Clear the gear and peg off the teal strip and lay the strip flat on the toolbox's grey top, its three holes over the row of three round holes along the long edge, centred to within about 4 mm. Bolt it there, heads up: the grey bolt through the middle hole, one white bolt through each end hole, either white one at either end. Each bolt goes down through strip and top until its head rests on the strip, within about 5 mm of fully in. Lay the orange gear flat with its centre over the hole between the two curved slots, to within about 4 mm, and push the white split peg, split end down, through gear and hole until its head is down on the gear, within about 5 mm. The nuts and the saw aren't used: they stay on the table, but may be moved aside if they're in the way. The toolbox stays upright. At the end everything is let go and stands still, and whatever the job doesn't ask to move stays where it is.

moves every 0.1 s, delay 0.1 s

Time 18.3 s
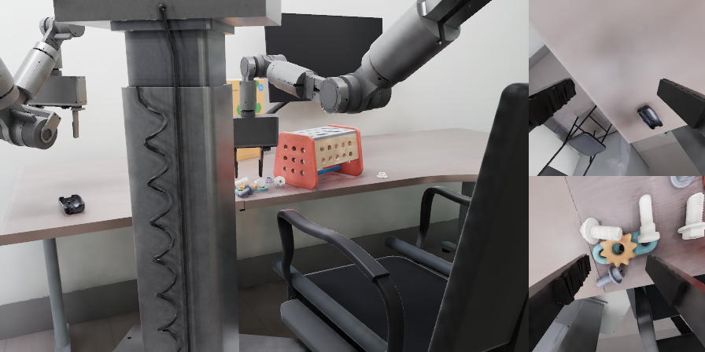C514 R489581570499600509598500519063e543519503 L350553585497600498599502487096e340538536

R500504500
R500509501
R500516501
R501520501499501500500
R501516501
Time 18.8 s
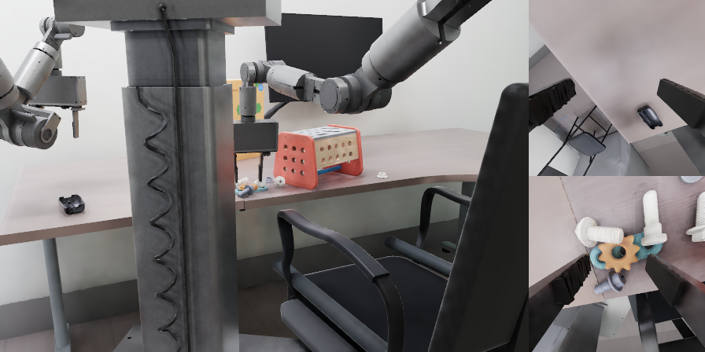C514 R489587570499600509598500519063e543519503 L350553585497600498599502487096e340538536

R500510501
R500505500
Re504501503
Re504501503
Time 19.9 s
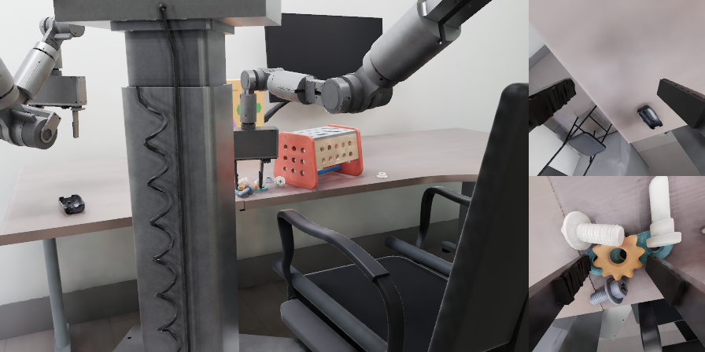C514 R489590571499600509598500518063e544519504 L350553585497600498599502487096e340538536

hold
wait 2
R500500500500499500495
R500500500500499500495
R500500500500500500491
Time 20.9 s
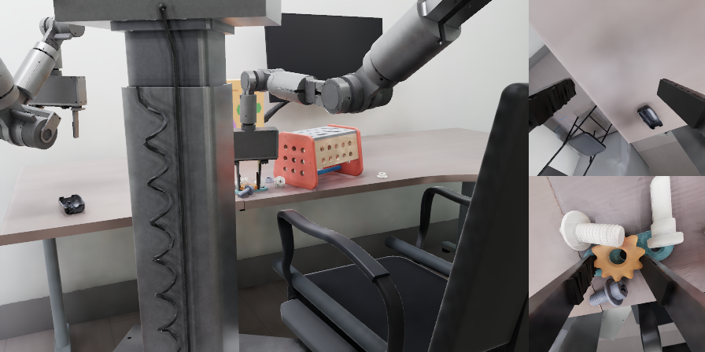C514 R489590571498600508598500519050e544519504 L350553585497600498599502487096e340538536

R500500500500500500495
R500500500500500500495
R500500500500500500495
R500500500500500500505
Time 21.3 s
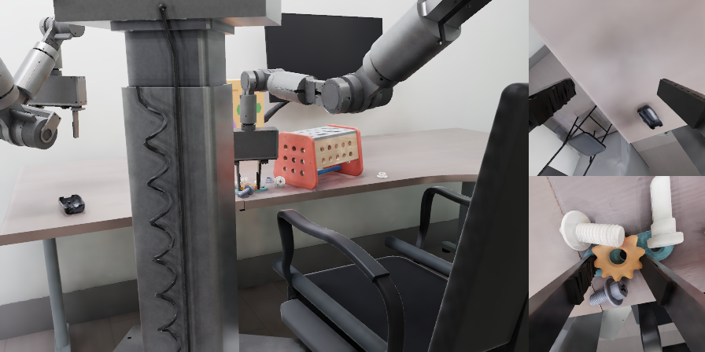C514 R489590571498600508598500519049e544519504 L350553585497600498599502487096e340538536

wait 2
R502500500
R504500500
R506498499
R507495498
R506489499
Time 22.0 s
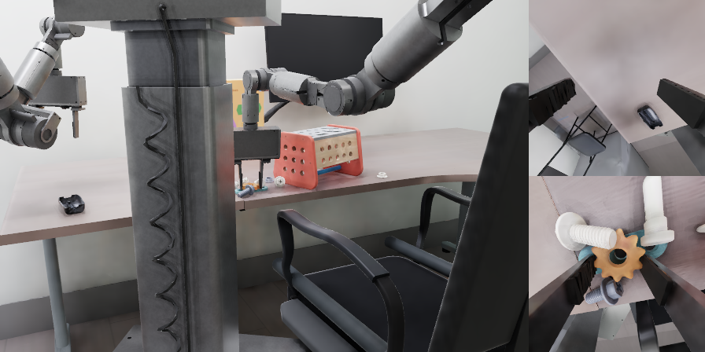C514 R492589570499600509598500519049e546520504 L350553585497600498599502487096e340538536

R504485500
R503480501
R504477503
R506474505501501499500e506495510
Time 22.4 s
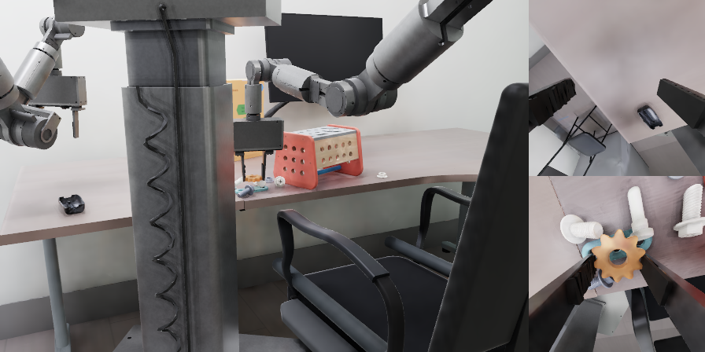C514 R493581571499600508598500519050e547520505 L350553585497600498599502487096e340538536

R508472506e506494512
R512469508501502498500
R514467509501502498500
R517465512502503498500
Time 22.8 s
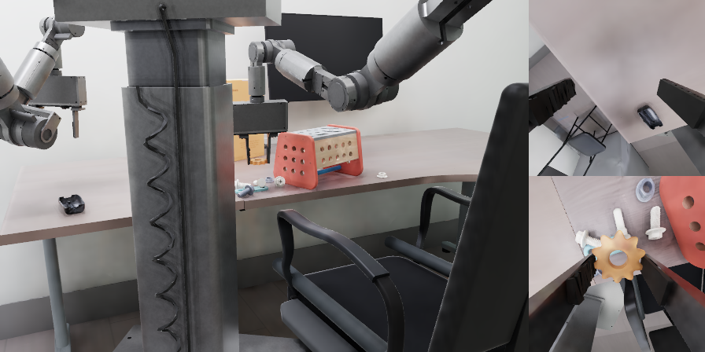C514 R498568573502600509599497516050e549517510 L350553585497600498599502487096e340538536

R519464514502503498500
R524464517501503498500
R529464520501503498500
R535468526501503499500
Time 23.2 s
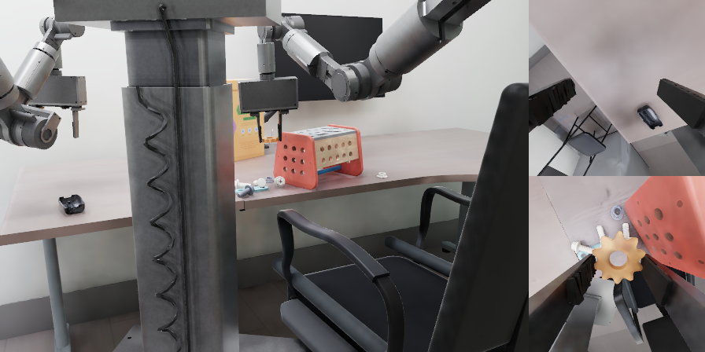C514 R509553580505599511599493511050e553511517 L350553585497600498599502487096e340538536

R540473530501504500500
R545481534501504501500
R549488538501504502500
R552495540500504502500
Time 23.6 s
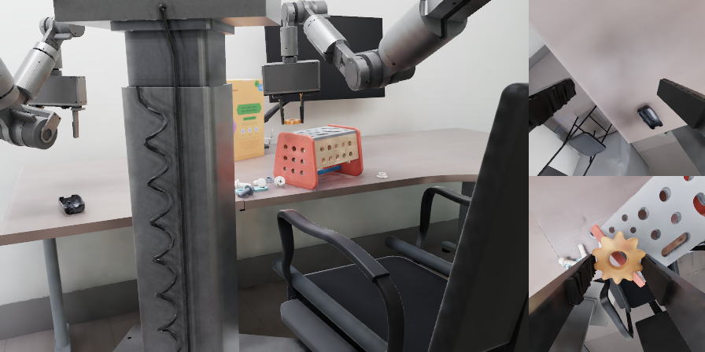C514 R527544595505599512600495506050e562505526 L350553585497600498599502487096e340538536

R554500540499504503500e524486516
R549504537499504503500e520487513
R542507532499503503500
R533511525
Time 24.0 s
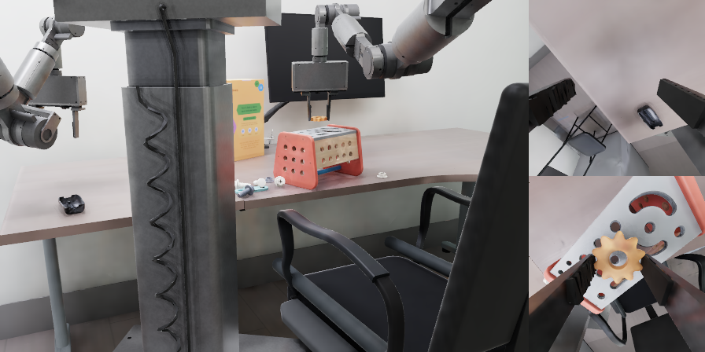C514 R548546611501599510600499501050e572500532 L350553585497600498599502487096e340538536

R525514519500502502500
R514514510
R507513504
R502507501
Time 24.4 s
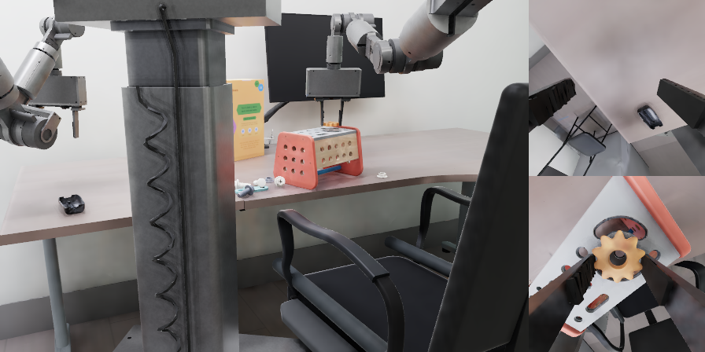C514 R555552616499599511600501500050e576498534 L350553585497600498599502487096e340538536

Re495500499
Re495499499
hold
hold
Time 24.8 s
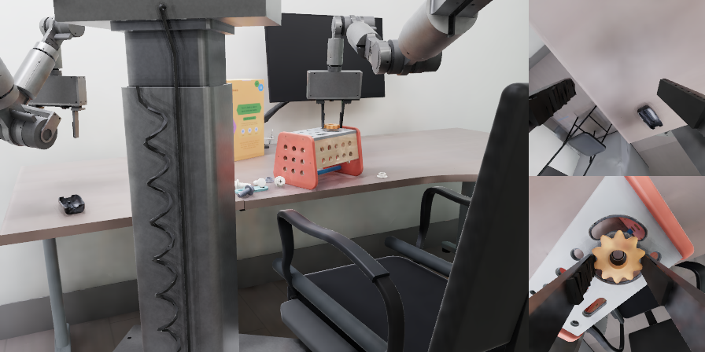C514 R555552616499599510600501499050e576498534 L350553585497600498599502487096e340538536

hold
hold
hold
R500502500
R500504501
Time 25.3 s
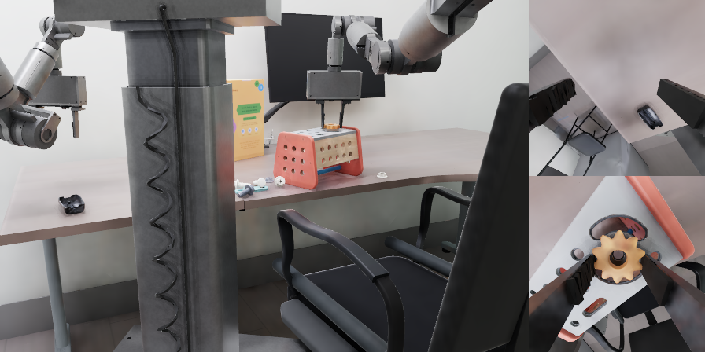C514 R555552616499599511600501500050e576499533 L350553585497600498599502487096e340538536

R500504501
R500503500
hold
hold
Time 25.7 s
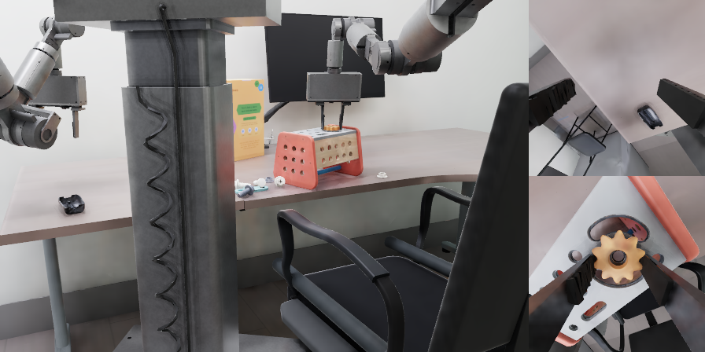C514 R555554616499599510600501500050e576499533 L350553585497600498599502487096e340538536

hold
hold
R500500500501500500514
R500500500501500500513
hold
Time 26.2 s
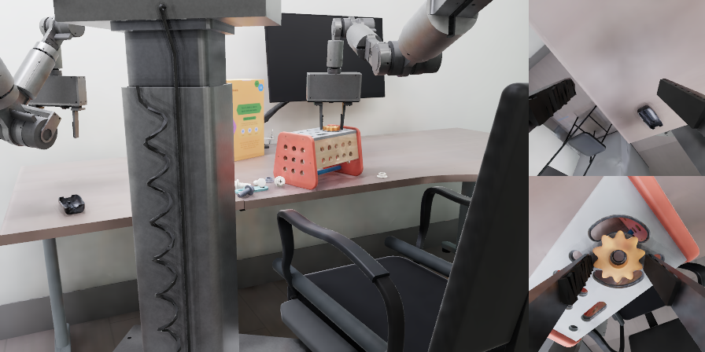C514 R555554616499599511600501500063e576499533 L350553585497600498599502487096e340538536

hold
hold
hold
R500495500
R499490499
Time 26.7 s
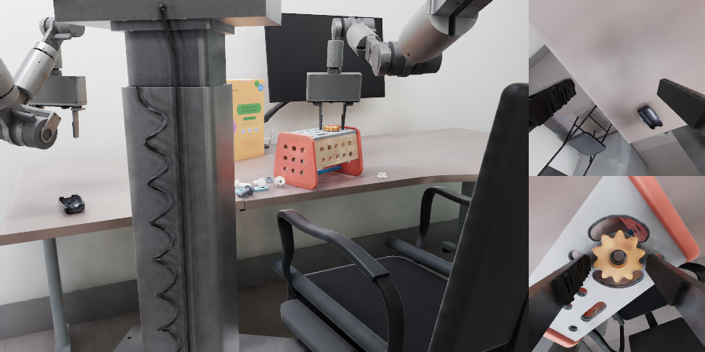C514 R555553616499599511600501500063e575499533 L350553585497600498599502487096e340538536

R494481495501499500500
R489475491501498500500
R479476483502496500500
R470477476504494501500
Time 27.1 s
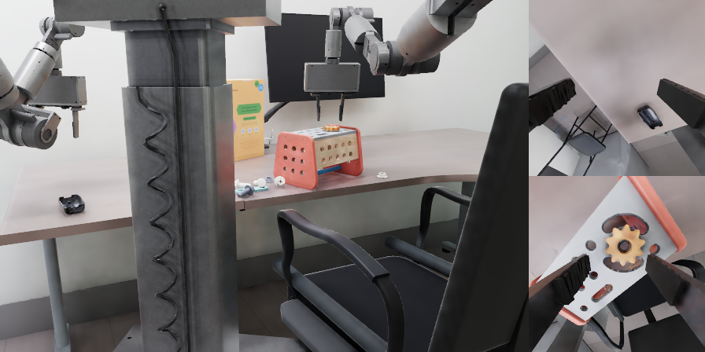C514 R550543612499599513600501503063e572501531 L350553585497600498599502487096e340538536

R459481467505492501500e473523479
R452484462506491500500e467524475
R448493459506491501500
R448500457507491500500
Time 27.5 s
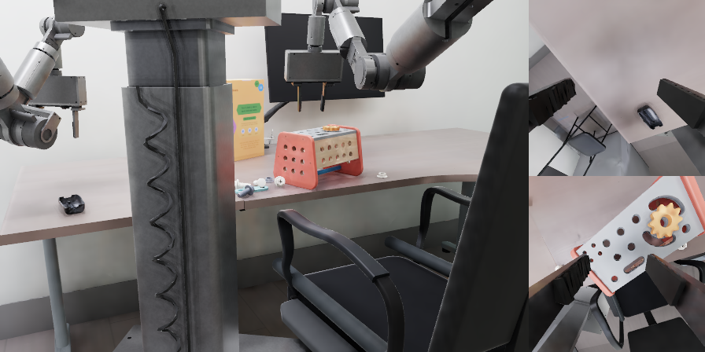C514 R531537596496598521599501515063e562510522 L350553585497600498599502487096e340538536

R450517459506491500500
R453531462506491500500
R461545467505492501500
R467555472504493501500
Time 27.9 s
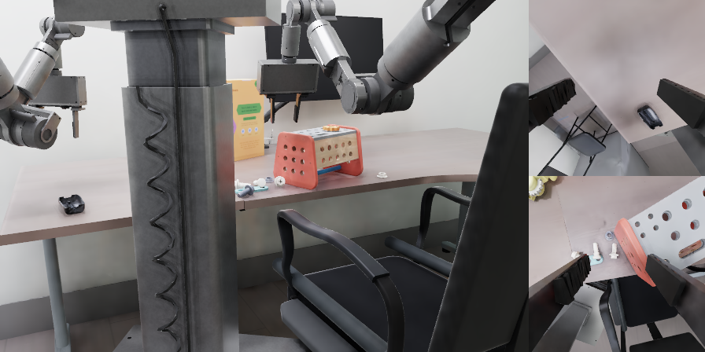C514 R511548581492595530596499528063e556523506 L350553585497600498599502487096e340538536

R474558478502494501500
R478557483502494501500
R484548489502496501500
R489540493
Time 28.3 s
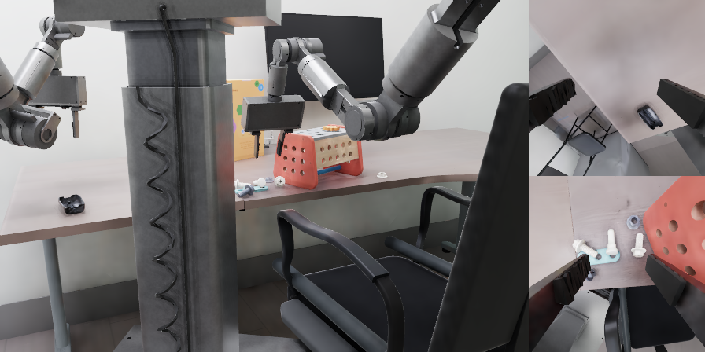C514 R502571574488594533594500535063e556533493 L350553585497600498599502487096e340538536

R494527498500499500500
R497517501
R498508501
R499502499
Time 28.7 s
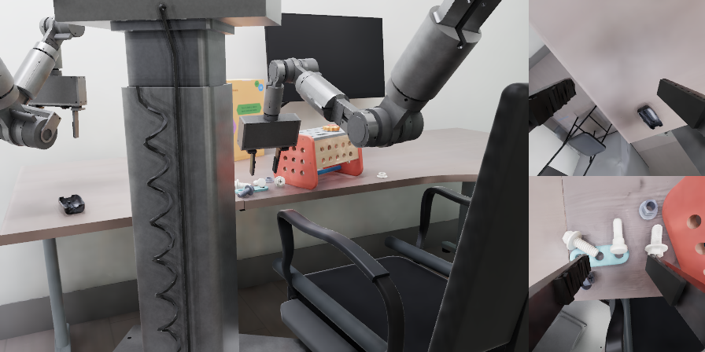C514 R500580574488594533593500536063e557535489 L350553585497600498599502487096e340538536

hold
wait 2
R500504501500498500495
R500508503500497500495
R500513505500497500491
